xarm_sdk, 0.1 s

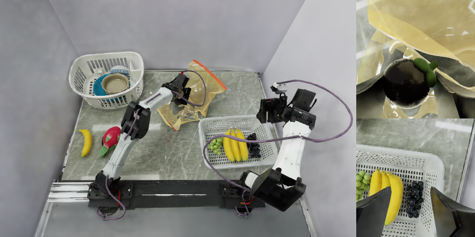R 278 -387 242, 72 15 -67, 19 -98 -1, 59. L 508 -17 29, 56 -18 -81, -32 -95 -1, 63. Camera -174 12 962, 51 -2 -86, -1 -100 1
right.set_servo_cartesian([278.3, -387.1, 241.8, -179.2, -47.6, 10.4])
right.set_gripper_position(572)
left.set_servo_cartesian([508.4, -16.9, 28.5, -179.3, -36.0, -19.0])
left.set_gripper_position(619)

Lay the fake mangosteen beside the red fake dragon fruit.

right.set_servo_cartesian([278.1, -386.9, 241.7, -179.2, -47.6, 10.4])
right.set_gripper_position(154)
left.set_servo_cartesian([499.3, -15.9, 59.4, -179.8, -37.6, -18.7])
left.set_gripper_position(226)
